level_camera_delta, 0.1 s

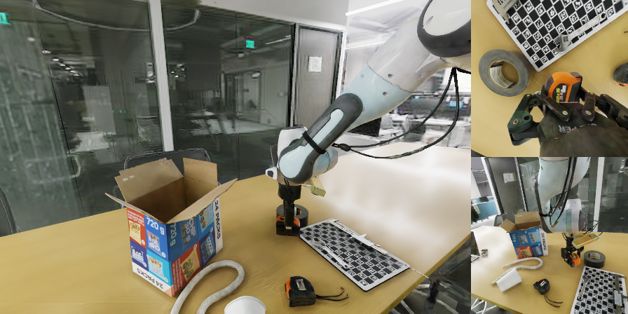R 171 460 689, 0 100 0, -17 0 -98, 80. Camera 526, -1 29 96, 100 2 0

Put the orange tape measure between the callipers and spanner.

R578481478500471500460
